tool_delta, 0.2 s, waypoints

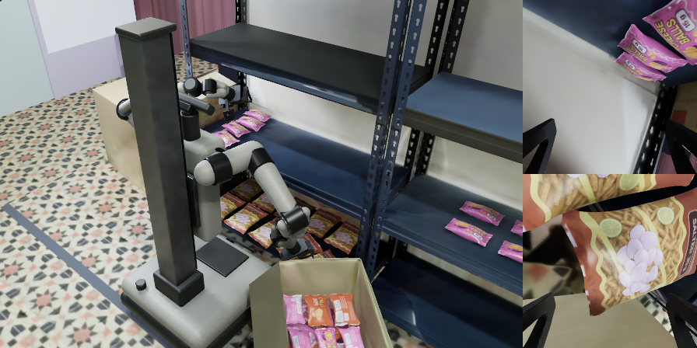R 169 1373 1366, 41 90 13, 87 -43 22, 89. L -85 837 1756, 49 64 59, -87 37 32, 89. Camera 1592, 0 56 83, 100 0 0

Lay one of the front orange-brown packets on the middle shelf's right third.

R501500500500500501500
